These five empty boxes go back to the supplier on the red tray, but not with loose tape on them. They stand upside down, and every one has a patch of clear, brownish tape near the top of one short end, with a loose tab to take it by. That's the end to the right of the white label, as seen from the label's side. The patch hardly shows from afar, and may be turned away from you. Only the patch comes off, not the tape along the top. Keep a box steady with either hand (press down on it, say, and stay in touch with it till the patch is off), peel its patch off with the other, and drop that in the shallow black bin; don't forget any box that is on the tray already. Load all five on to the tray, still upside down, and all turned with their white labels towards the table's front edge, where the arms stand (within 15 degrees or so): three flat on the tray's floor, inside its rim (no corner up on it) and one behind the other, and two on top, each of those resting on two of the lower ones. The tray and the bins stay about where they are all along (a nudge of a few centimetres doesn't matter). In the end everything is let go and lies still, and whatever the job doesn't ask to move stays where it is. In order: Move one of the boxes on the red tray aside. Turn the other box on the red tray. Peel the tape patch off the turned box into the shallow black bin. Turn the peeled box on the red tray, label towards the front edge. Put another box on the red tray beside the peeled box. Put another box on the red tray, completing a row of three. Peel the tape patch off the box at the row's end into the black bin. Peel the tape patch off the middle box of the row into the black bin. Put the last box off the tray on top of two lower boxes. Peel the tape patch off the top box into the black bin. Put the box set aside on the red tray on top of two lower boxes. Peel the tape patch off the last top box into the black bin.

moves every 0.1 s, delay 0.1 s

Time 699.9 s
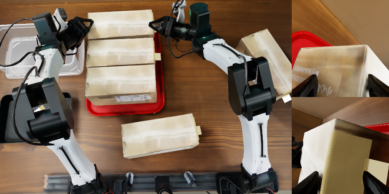C573 R508699380414531539543587525051 L448697380544551574558421519056

R502497502
R502497502
R502497502
R499496501
R496496501
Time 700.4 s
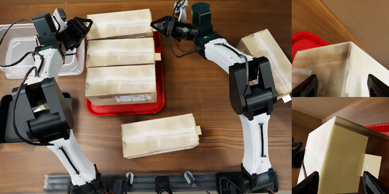C573 R510699380414532540543587524051 L448697380543551574559422520056

R495496500 L502498500
R495495500 L502498500
R496489503499498503500 L504484500500500502500
R499483506498497504500 L507469500500500504500
R499478508497496506500 L507456502502500506500
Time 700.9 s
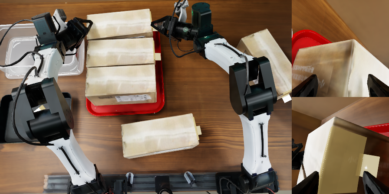C573 R510699381414532540544587524051 L447698379543554572558422524056

R502481508496495508500 L511442505505501507500
R507491507492494508500 L518435505505503507500
R508501505490494507500 L519445504505503506500
R508507505489493508500 L529463505503503507460
R508514503487492508500 L539481504499503507460
